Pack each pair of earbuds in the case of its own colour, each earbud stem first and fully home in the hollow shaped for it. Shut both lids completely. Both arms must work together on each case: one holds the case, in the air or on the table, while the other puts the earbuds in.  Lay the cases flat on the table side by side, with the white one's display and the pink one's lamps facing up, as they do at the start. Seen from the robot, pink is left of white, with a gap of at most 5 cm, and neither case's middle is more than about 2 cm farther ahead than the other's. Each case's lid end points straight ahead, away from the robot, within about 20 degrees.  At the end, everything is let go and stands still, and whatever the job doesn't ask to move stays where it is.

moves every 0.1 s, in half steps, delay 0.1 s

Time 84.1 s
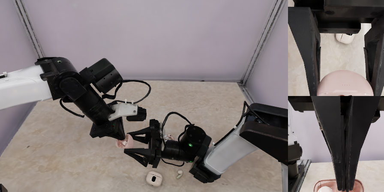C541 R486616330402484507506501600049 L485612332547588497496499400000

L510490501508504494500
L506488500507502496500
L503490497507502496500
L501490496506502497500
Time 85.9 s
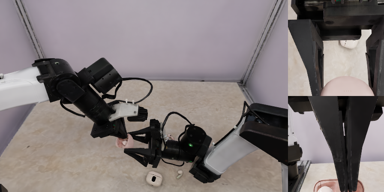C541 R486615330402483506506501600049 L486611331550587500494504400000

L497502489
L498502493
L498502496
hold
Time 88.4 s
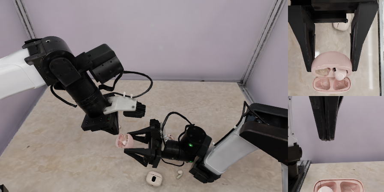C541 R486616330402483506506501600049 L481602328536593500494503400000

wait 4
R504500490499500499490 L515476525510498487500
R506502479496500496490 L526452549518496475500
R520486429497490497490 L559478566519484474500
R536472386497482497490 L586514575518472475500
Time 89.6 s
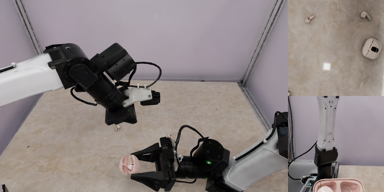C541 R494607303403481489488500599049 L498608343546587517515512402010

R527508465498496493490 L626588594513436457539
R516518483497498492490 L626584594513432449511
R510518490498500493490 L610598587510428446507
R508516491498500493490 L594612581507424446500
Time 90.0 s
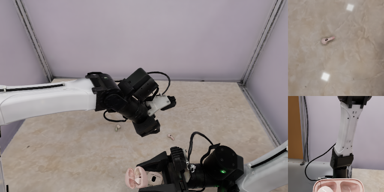C541 R496606298403481485485500599049 L511623352550581532539512409049

R510516493498500493490 L563632565503428456500
R510516495498502493490 L538646553498432468500
R510514498 L520614546499450477500
R510512498 L511576546501464484500
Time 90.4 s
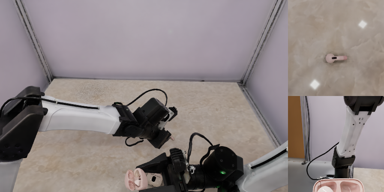C541 R496607297403482485484500599049 L519647360547576546566505425049

R511510500 L512528531505480486500
R510508501 L515500514507488487500
R506502503 L516488504507494487500
L514490500505496491500
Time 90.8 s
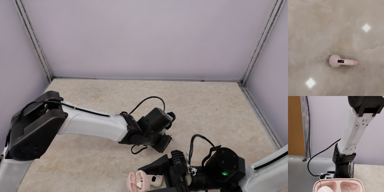C541 R497608297402484485485501599049 L520655362545575549572502431049

L511494500504496493500
L508496500505496494500
L507496501505496494500
L506496503505496494500
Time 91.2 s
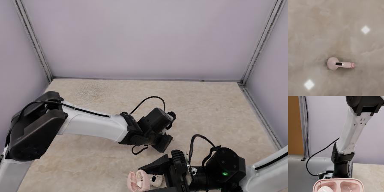C541 R497608297402484486486501599049 L521654362546574549573501431049

L504496504504496496500
L504496504504496496500
L503498503
hold
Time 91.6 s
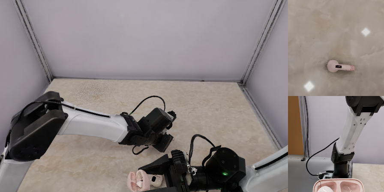C541 R497608297402484486486501599049 L522654362546573551573501432049

hold
L497506497
L494510497
L494508497
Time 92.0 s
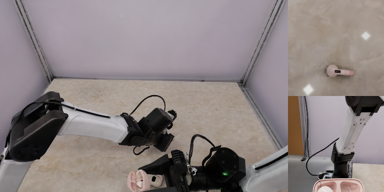C541 R497608297402484486486501599049 L522653363547571552574501433049

L497506497
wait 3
L508498521500504500500
L517494543500508497500
L531502557501514496500
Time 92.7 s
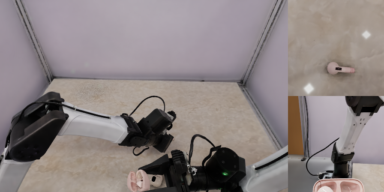C541 R497608297402484486486501599049 L522654363546572552574501433049

L544506564503518494500
L540514548501516496500
L538518527501514499500
L531516505501512499500
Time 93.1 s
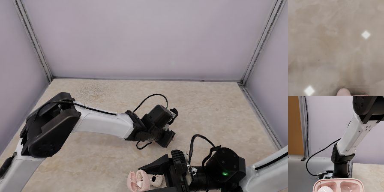C541 R497608297402484486486501599049 L525660371547573550572501430049

L528512499500510497500
L524502501501508496500
L523502499501508496500
L520502499500508497500
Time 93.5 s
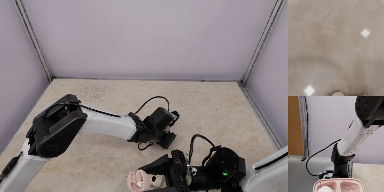C541 R497608297402484486486501599049 L527662371548572550571501429049

L516502498499508499500
L514502497500506500500
L511502497500506500500
L511502497499506501500
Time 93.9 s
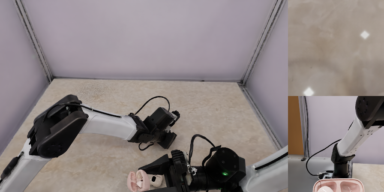C541 R497608297402484486486501599049 L528662371549572550571501429049

L513502495499508501500
L510502495499506501500
L504502496
L500502494
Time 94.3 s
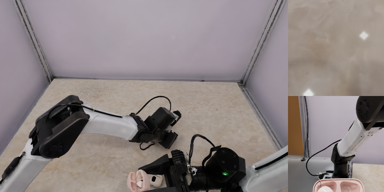C541 R497608297402484486486501599049 L529662372550571549570501428049

L500502494
L498502496
L498502496
hold
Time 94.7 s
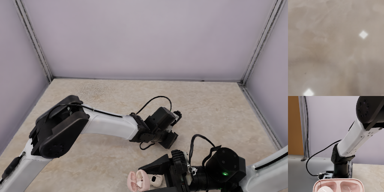C541 R497608297402484486486501599049 L529662371550572549569501428049

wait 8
L499502499500500500495
L499502499500500500495
L499502499500500500492
L496502502500500500492
L494502503500500500492
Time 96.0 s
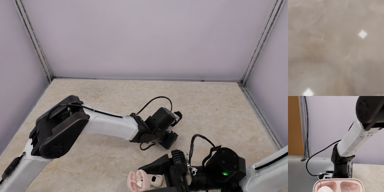C541 R497608297402484486486501599049 L530662370550572548568501427040

L495502506500498500492
L493502507500498500492
L493502507501498501492
L493502507500498500495
